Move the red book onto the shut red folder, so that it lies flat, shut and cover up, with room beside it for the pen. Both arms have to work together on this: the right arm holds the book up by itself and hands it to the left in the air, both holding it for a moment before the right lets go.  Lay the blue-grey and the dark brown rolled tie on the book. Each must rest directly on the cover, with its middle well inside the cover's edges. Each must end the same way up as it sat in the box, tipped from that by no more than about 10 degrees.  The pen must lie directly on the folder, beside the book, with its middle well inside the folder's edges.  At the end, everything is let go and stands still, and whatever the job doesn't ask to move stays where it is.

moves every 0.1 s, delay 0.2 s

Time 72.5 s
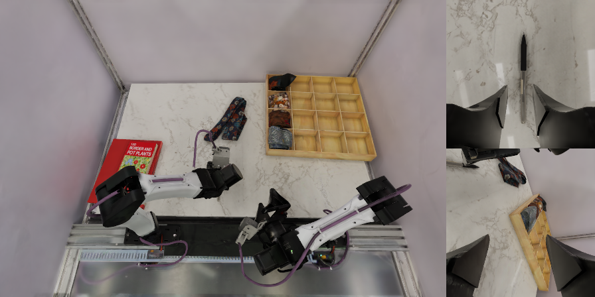C560 R528702319458514590537412530083 L491731350507573567599502488035

L503517500
L502516500
L501516499
L500515499
L500514498
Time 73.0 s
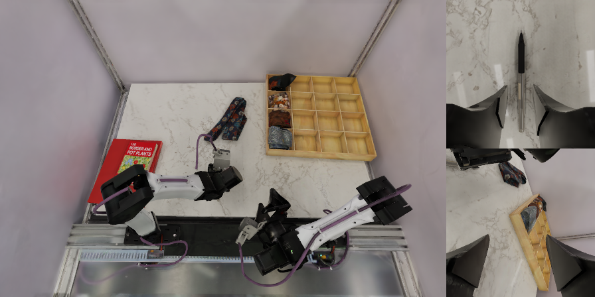C560 R528702319458514590537412530083 L491735350508573568599501488035

L500514498
L499513498
L499511498
L499509498499500500465
L499507498499500500465
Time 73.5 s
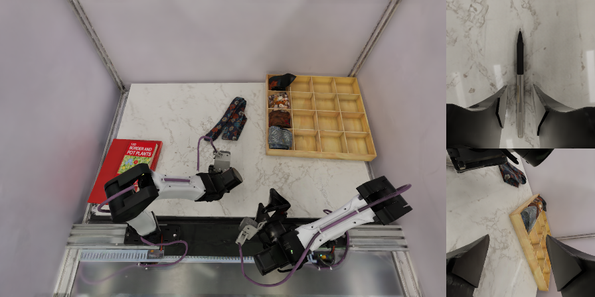C560 R528702319458514590537412530083 L492738350508573568599500488035

L499508498499500500476
L499507498499500499492
L498507498499500500492
L498507497499500500492
L497507496
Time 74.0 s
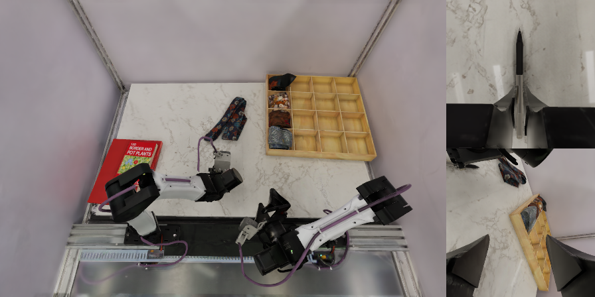C560 R528702319458514590537412530083 L492738351509572569599500488008

L496507496
L496507496
L496507495497501502492
L496507495497501502492
L496507495497501502492
